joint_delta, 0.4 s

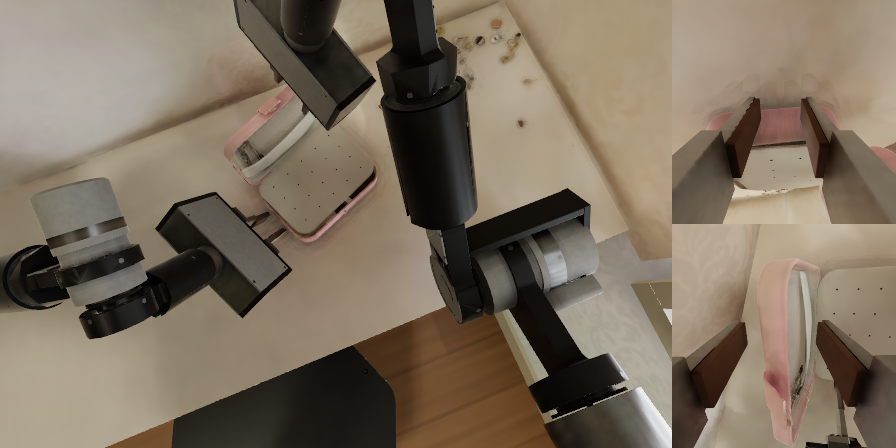R joints 157 -110 -100 -69 9 123 75, 538 -74 145, 18 18 -97, -70 -66 -26, 44. L joints 29 102 148 92 -33 -106 -30, 387 -28 24, 41 -24 -88, 69 72 12, 26. Camera 281 -143 620, 18 3 -98, 2 -100 -3

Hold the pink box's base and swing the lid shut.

R460526482428531497509496 L500502499496501501501499
